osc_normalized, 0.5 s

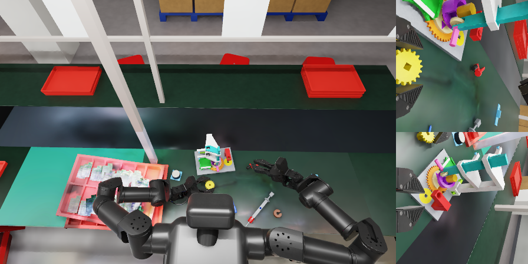R 420 -264 183, 54 65 -53, 77 -64 -1, 21. L 346 -24 48, 42 -76 -50, -88 -48 0, 57. Camera -89 12 1319, 53 3 -85, 3 -100 -2

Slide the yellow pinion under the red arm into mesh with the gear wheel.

[-0.002, 0.000, -0.001, 0.000, 0.000, 0.000, 0.59, -0.005, -0.001, 0.204, 0.000, 0.000, 0.000, 0.70]
